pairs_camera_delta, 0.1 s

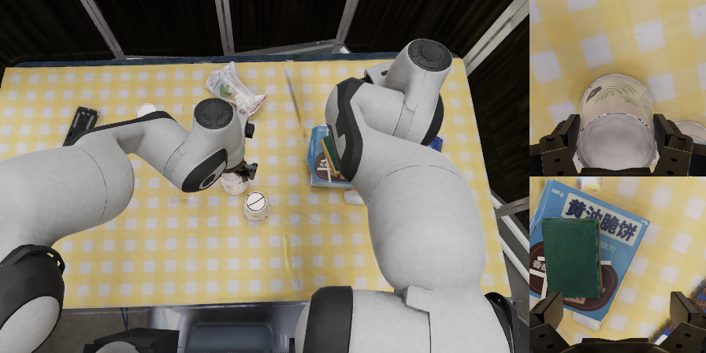R 256 -96 908, 0 29 96, 94 -31 9, 85. L -83 -6 989, 2 33 94, 97 23 -10, 57. Camera 1012, 0 -29 -96

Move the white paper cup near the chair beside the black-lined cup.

R: position x=+0 y=+0 z=+0 rotation rx=+0.0 ry=+0.0 rz=+0.0 grip=+1 | L: position x=-2 y=-10 z=+1 rotation rx=+2.4 ry=-0.9 rz=+0.8 grip=-1
